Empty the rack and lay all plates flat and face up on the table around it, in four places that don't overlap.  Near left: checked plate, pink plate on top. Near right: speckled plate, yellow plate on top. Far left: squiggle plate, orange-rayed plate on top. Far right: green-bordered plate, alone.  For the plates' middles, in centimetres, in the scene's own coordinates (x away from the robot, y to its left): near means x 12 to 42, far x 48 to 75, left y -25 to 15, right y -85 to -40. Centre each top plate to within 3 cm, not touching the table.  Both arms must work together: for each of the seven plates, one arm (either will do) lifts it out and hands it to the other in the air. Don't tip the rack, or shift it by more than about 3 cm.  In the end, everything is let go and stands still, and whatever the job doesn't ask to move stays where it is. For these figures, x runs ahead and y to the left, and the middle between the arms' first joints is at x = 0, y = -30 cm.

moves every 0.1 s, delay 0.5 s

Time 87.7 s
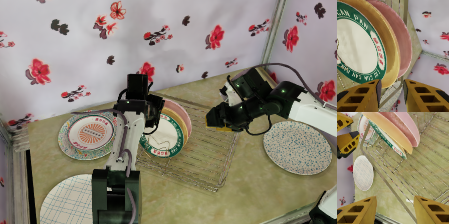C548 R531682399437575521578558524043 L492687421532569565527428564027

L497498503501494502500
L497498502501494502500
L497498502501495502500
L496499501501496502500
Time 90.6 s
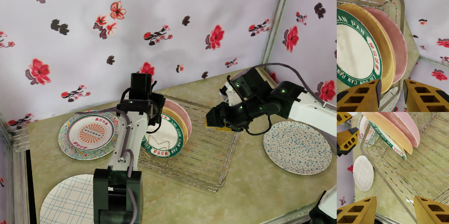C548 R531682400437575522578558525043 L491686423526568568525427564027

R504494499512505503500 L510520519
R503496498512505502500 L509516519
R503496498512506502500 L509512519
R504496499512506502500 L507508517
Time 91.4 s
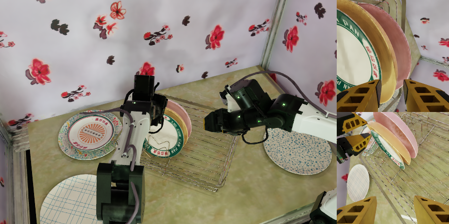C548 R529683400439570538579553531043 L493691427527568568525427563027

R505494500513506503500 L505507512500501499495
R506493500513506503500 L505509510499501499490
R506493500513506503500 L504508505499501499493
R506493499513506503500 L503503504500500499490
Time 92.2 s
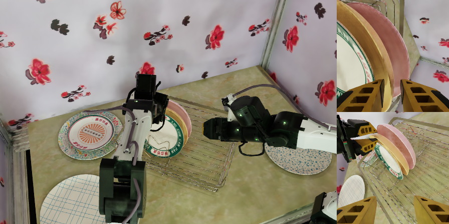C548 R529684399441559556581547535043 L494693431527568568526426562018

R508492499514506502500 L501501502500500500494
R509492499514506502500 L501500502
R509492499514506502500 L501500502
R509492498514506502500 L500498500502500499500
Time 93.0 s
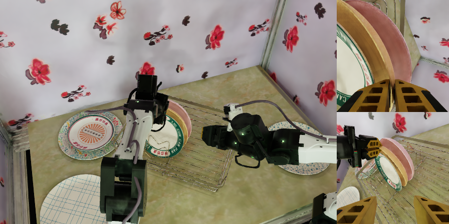C548 R529683397445544571583541538043 L495694432528567569526426562004

R511490497513507502500 L496474490508500496497
R511490496513507502500 L496467490508500496497
R511491496513507502500 L496459491509500495497
R512493495513507501500 L496449492511500495497
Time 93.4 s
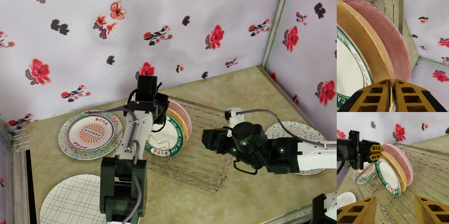C548 R529683396447535578584538540043 L495694432528565570525424560004

R512494495512508501500 L496443493512500495497
R512494495512508501500 L497435494514500494497
R512496494512508500500 L496426496516500494497
R512499494511508499500 L495418495518500493497
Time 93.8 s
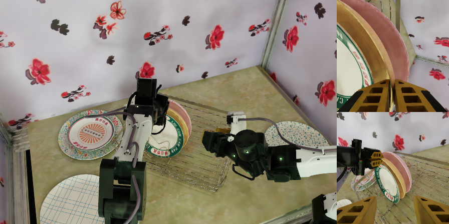C548 R530681395450525583585535540043 L496692431530562573524422557004

R510502496508506498500 L494429493516500495497
R510501496508506498500 L492429490516500495497
R508503497506505498500 L491441491513500496497
R508504494506505497500 L489436489514499495497
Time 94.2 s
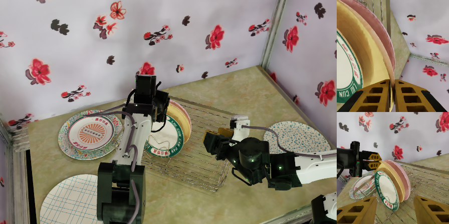C548 R531678393454514588586533540043 L496685431532558575522418554004

R509504493506506496500 L488429485516499495497
R509505494505505496500 L489433484515499495497
R509505494506505496500 L488427482517499495497
R510505493506506496500 L488424480518500495497
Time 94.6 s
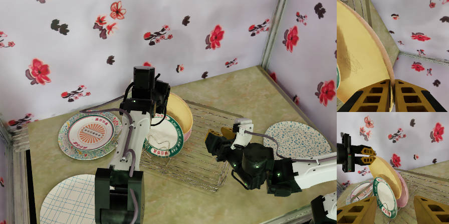C548 R533676392459505591587531538043 L497673431534550580519413546004

R509506494505504495500 L488434482515500495497
R509504493505505495500 L489429480516499495497
R510503494505505496500 L491426477515499495497
R509504493505505495500 L505434470509497496497
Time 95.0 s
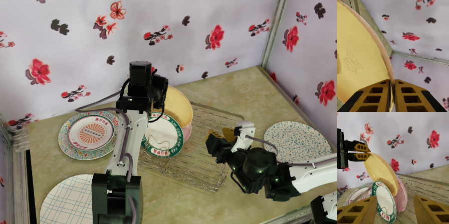C548 R533674391463500593589530536043 L496665430535544583516410541004

R510505493504505495500 L518444465503496497497
R510504494504504495500 L522459462497494498497
R509504494503504495500 L526477462491493500497
R508505495503504494500 L518490465489491501497
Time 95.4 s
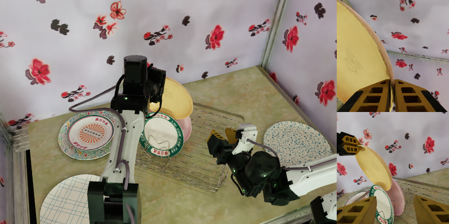C548 R535673389467495594590528533043 L495654428537536586512407534004

R507505495503503494500 L509496469488489502497
R506506496502502494500 L500499476491490503497
R506506497502502494500 L496499480492490503497
R505506499502502493500 L495502484493491503497
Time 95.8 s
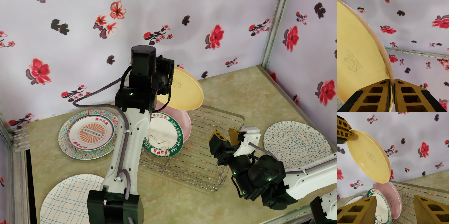C548 R537671388472491596592528529043 L503641422538533586509406531004

R503507499502502493500 L496502485493492503497
R502507499502501493500 L497504488494493502497
R502506499502501493500 L497505490494493502497
R502506499502500493500 L494506493495494502497
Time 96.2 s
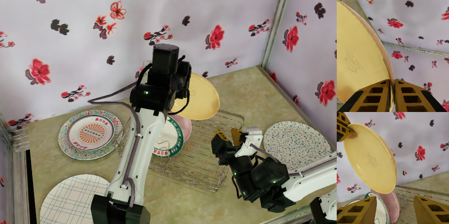C548 R538670388476489596592528526043 L511640415535541584509409541004

R500507502501500493500 L495505493496494503497
R499508505501500493500 L495503493496494503497
R497508507501499493500 L497503492496495503497
R497508505501499493500 L495501494497495502497
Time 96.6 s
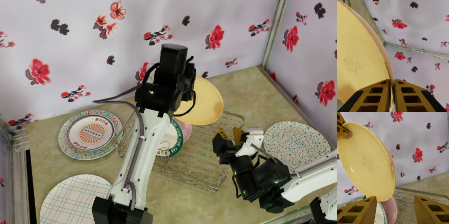C548 R539669388479488597593527524043 L513640411532546583508411546004

R495508503501498493500 L492502495498495502497
R494507501501497493500 L491502497498495502497
R494507500501497493500 L491501497499496502497
R494507500501497493500 L492501497499496502497
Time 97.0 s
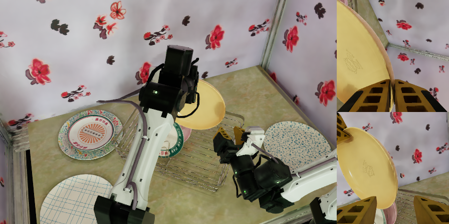C548 R540669388479487597593527523043 L515641410530549582509413549004

R495506500501497494500 L492500497499497502497
R496505500501498495500 L493500497499497501497
R497504500501498496500 L495499497
R499503500500499497500 L496497497
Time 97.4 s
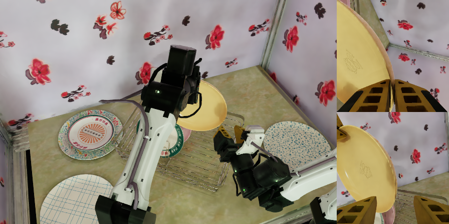C548 R540669389481488597594526522043 L516642409529550581508414550004

R500503500 L497496498
R502502500 L498496498
R503500500 L498495498
R503499500 L499495498
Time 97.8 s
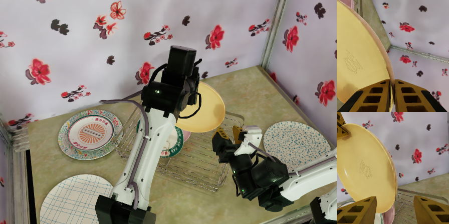C548 R539670389478488597594523524043 L514643409526552581508415552004

R503498500 L499495498
R503498500 L498495498
R502498500 L499495498
L499495498
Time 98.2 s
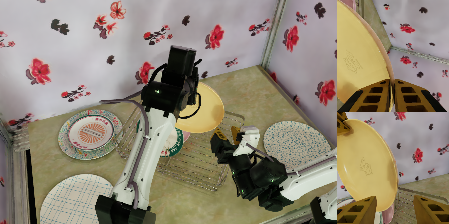C548 R538671389477488597595520525043 L514643409525553581508415552004

L499496498
L499496498
L499496498
L499498499
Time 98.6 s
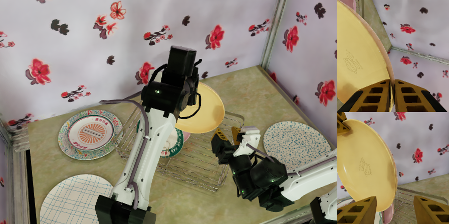C548 R539671389477488597595520525043 L514643409525553581508415552004

hold
hold
hold
hold
R500499502
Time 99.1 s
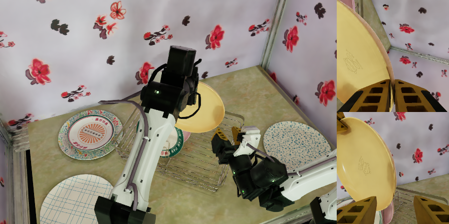C548 R539671389477488597595520525043 L514642408525552582508415552003

R500499504
R499498507499500501500
R497498509
R495498510498499500500
R492497510498498500500
R489495511497497500500
R489494511497497501500
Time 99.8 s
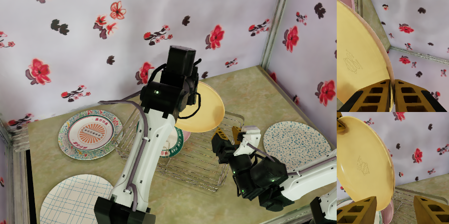C548 R539671390478489597595521524043 L514642408525552582508415551003

R488495512497497500500
R488496512497496500500
R489497511497496500500
R490496509497496500500
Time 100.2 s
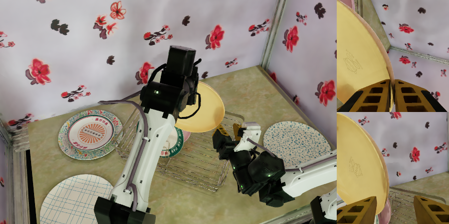C548 R540671393480491598595522522043 L514642408525552582508415551003

R491495506498497501500
R492495503
R493495502500498501488
R494494501500498501488
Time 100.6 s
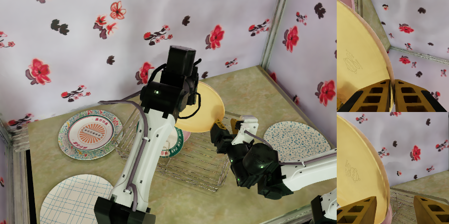C548 R539671397480493598595524521043 L514642408525552582508415551003

R494494502500498501475
R494494502500499501481
R495493502501499501486
R496495502501499500495
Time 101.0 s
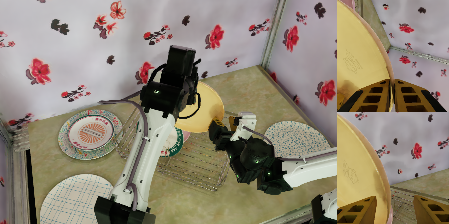C548 R538671399479496598595524522040 L514642408525552582508415552003

R497498502500499499491
R498499502500500499494
hold
hold
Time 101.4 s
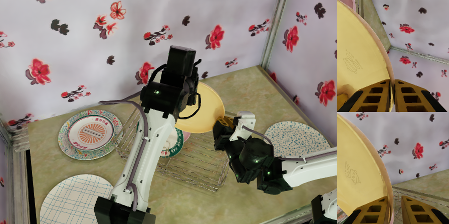C548 R537670399478496597594525523011 L514642408525552582508415552003

hold
hold
L500501500500500501540
R499498500 L500502500500500501540
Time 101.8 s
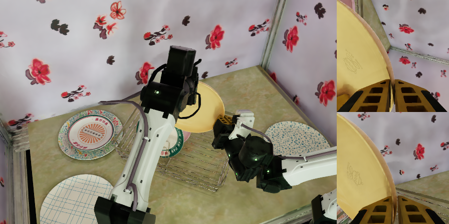C548 R536670400477496597594523524004 L514642408525552582507415552003

R499496500 L500504500500500501534
R499494499 L500506500500500501510
R500494499 L498502494500501501505
R500494499 L496496488
R501495499 L493487477
